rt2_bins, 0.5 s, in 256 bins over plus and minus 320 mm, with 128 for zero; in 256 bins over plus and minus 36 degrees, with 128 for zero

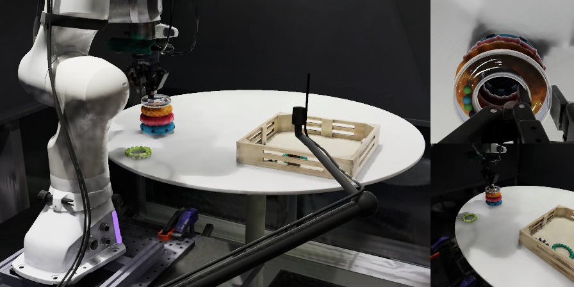R 516 179 93, -1 0 -100, 0 100 0, 23. Camera -813 -697 503, 85 42 -32, 45 -89 0

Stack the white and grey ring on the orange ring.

0 128 128 128 128 128 128 158
